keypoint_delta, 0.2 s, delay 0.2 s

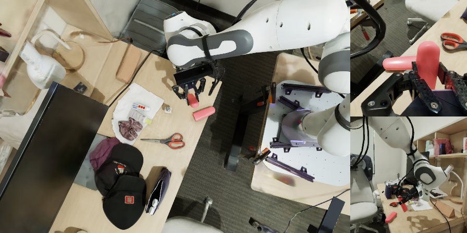R 72 886 142, 23 67 -71, -95 -2 -32, 38. Camera 1006, 0 100 8, 100 0 0

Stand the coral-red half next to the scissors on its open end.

R476565582392394417462396458
